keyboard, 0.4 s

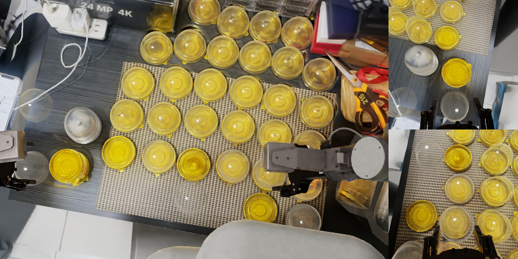R 165 1069 139, -50 87 3, 7 0 100, 60. L -314 1039 150, 53 85 5, 10 0 -100, 64. Camera 1116, 0 98 20, 100 0 0

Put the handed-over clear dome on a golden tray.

R> x2 L> a16 f10 j1
